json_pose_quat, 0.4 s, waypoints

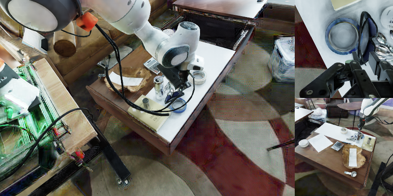R 596 -265 127, -4 5 -100, 19 98 4, 25. Camera 190 -613 746, 31 53 -79, 77 -63 -12
{"arm": {"position": [0.596, -0.265, 0.127], "rotation": [0.023, -0.094, -0.995, -0.024], "gripper": 0.025}}

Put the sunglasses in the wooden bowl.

{"arm": {"position": [0.603, -0.258, 0.105], "rotation": [0.024, -0.085, -0.996, -0.025]}}
